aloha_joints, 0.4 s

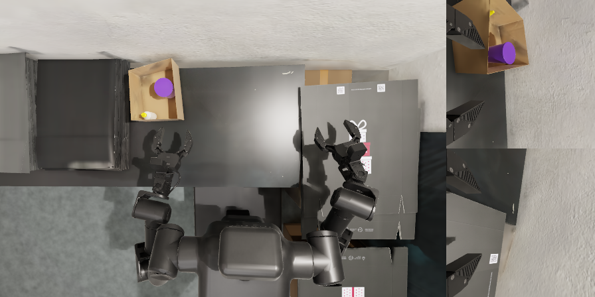R joints 22 -14 -33 -149 -8 68 41, 405 -356 141, 79 22 -58, 26 -97 -1, 108. L joints 42 18 22 -156 33 45 5, 381 264 160, 90 -10 -43, -9 -100 3, 96. Camera 374 39 1149, -8 3 -100, 0 -100 -3
[0.730, 0.311, 0.385, -2.728, 0.579, 0.789, 0.085, 0.89, 0.393, -0.245, -0.585, -2.593, -0.135, 1.185, 0.712, 1.00]

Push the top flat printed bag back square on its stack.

[0.376, 0.360, 0.653, -2.757, 1.072, 1.303, 0.329, 0.76, 0.317, -0.311, -0.566, -2.489, -0.159, 1.201, 0.664, 0.94]
